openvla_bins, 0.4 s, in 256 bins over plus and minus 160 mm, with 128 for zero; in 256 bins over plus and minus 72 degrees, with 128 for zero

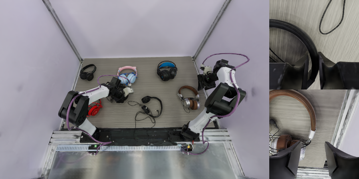R 505 -9 852, -1 27 96, 100 -8 3, 50. L -94 88 910, 52 34 79, 29 80 -53, 16. Camera 855, -2 -51 -86

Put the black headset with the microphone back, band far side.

128 128 128 128 128 128 143 123 130 101 128 128 128 0
